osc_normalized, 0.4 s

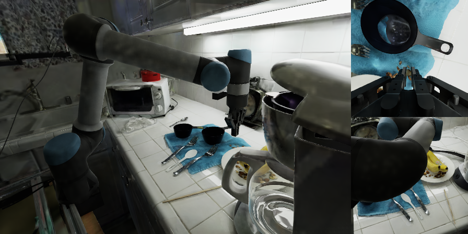R 581 -282 66, 0 0 -100, 98 20 0, 9. Camera 68 -681 402, 48 79 -39, 83 -55 -8

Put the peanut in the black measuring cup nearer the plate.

[-0.045, 0.078, 0.090, -0.001, 0.004, -0.432, 0.82]
